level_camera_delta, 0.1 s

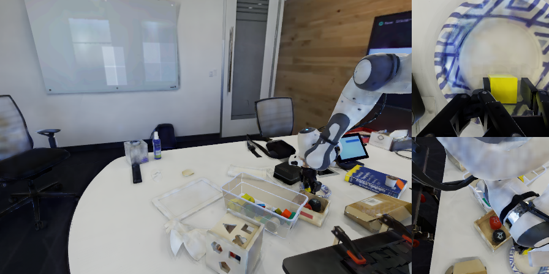R 539 637 940, 24 97 5, 27 -2 -96, 43. Camera 662, 1 35 94, 100 -1 0

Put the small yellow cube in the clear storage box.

R499500502501500501460
